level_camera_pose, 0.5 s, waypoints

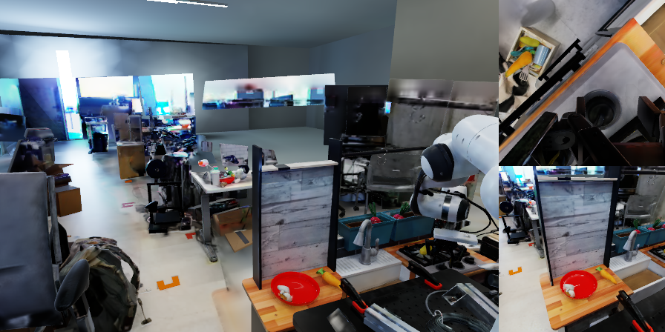R 797 680 1044, -1 100 -3, -91 0 42, 56. Camera 691, 0 24 97, 100 0 0
R699670511499600497409500542056

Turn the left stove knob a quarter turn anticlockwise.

R703672513500600500410500543056
